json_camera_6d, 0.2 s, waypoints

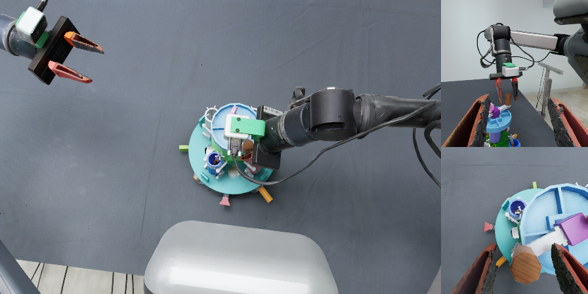R 53 -3 771, -49 18 85, 11 -96 27, 41. L -212 -135 663, 90 36 -23, -41 88 -25, 46. Camera 1027, 0 -26 -96
{"right": {"position": [0.053, -0.003, 0.771], "rotation": [-0.862, -0.229, -0.453, 0.114, -0.957, 0.267], "gripper": 0.041}, "left": {"position": [-0.212, -0.135, 0.663], "rotation": [-0.117, -0.321, -0.940, -0.410, 0.878, -0.249], "gripper": 0.046}}

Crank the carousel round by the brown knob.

{"right": {"position": [0.054, -0.003, 0.771], "rotation": [-0.857, -0.227, -0.462, 0.112, -0.958, 0.264], "gripper": 0.009}, "left": {"position": [-0.211, -0.135, 0.663], "rotation": [-0.115, -0.312, -0.943, -0.416, 0.877, -0.239], "gripper": 0.047}}
